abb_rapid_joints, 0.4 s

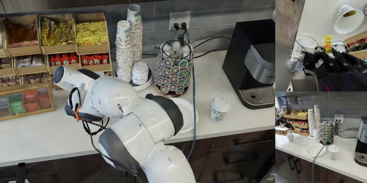R joints 39 20 -21 -107 -40 121 100, 638 85 194, 23 -59 -77, 87 49 -11, 34. Camera -189 200 1138, 64 -18 -74, -27 -96 0
MoveAbsJ [39.3,20.0,-21.0,-106.7,-39.8,120.9,99.7], vmax, fine, tool0;
g_MoveTo 34.0;

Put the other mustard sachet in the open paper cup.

MoveAbsJ [44.9,28.3,-22.0,-96.7,-44.3,112.0,112.0], vmax, fine, tool0;
g_MoveTo 0.0;
